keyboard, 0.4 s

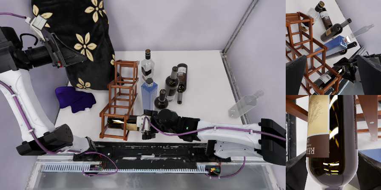R -23 710 239, -85 47 23, 7 -34 94, 74. L -246 401 389, 75 25 61, 61 -61 -50, 84. Camera 853, -3 87 49, 100 3 0

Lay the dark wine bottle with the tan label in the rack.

R> a24 r1 w2 x41
